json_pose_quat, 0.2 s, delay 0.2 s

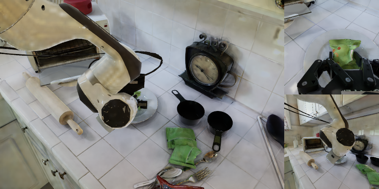R 620 -121 31, 64 45 -62, 56 -83 -2, 58. Camera 124 -555 659, 59 45 -67, 60 -80 0
{"arm": {"position": [0.620, -0.121, 0.031], "rotation": [0.135, -0.863, -0.260, -0.412], "gripper": 0.058}}

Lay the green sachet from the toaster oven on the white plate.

{"arm": {"position": [0.621, -0.121, 0.030], "rotation": [0.129, -0.860, -0.263, -0.418], "gripper": 0.087}}
